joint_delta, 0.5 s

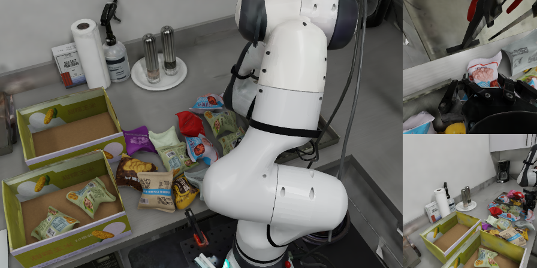R joints -34 37 3 -136 25 156 -37, 345 -177 28, -13 33 -94, 33 90 27, 76. Camera -301 267 1103, 59 -25 -76, -40 -92 -1

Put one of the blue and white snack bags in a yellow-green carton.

R517399480457481441526499
